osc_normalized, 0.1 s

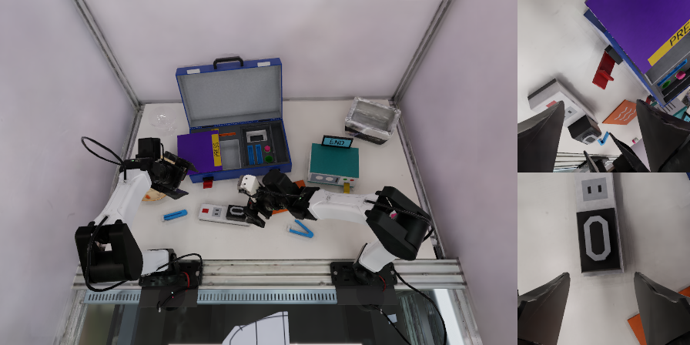R 188 49 84, 16 80 -58, 97 -23 -5, 65. L 281 259 118, 42 -19 -89, 78 -43 45, 73. Camera -179 -3 962, 50 3 -86, 0 -100 -3

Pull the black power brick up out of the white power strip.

[0.002, -0.003, 0.004, 0.000, 0.000, 0.000, -0.57, -0.054, -0.041, -0.021, 0.013, 0.086, 0.059, -0.74]
